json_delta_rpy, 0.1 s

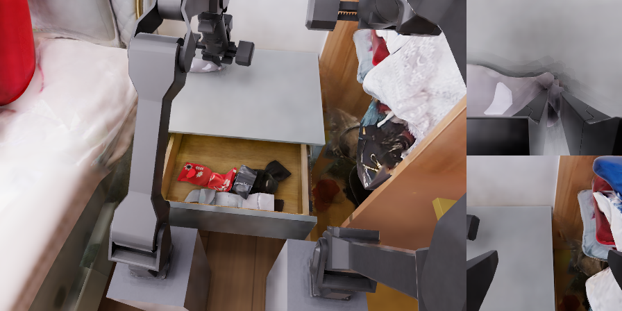R 353 -159 615, 77 -1 -64, -1 -100 1, 86. L 543 103 347, 32 -6 -94, -15 -99 1, 7. Camera -108 0 879, 55 6 -84, 11 -99 0

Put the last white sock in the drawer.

{"left": {"position": {"x": 1.5, "y": -0.4, "z": 2.4}, "rotation": {"roll": -0.2, "pitch": -0.7, "yaw": -0.1}, "grip": 0.00}}
